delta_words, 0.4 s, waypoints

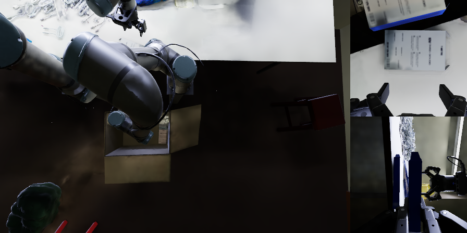R -202 827 280, 6 0 100, -1 -100 0, 20. L -171 803 493, -5 99 -14, -95 0 31, 88. Camera 1634, 7 100 4, 100 -7 0

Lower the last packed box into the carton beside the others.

R up 1 near 6 tipaway 0 close 20 L right 0 open 1
